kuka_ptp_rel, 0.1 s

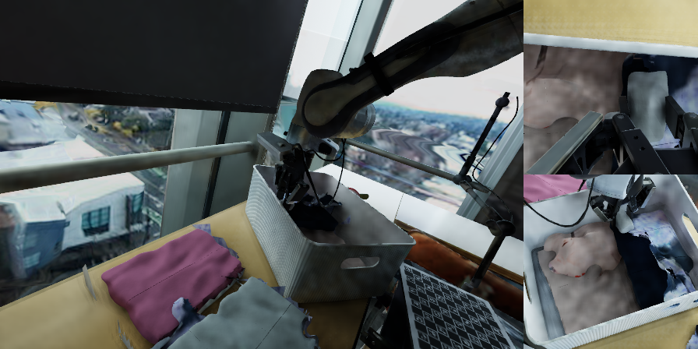R joints 9 38 -10 -100 9 138 111, 668 -1 109, 1 0 -100, 89 -45 1, 37. Camera 376 561 408, 53 -77 -35, -74 -62 25

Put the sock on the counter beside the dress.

PTP_REL {A1 -2.02, A2 -2.02, A3 0.00, A4 -1.17, A5 -0.64, A6 -0.88, A7 -6.92}
GRIP(0.4)
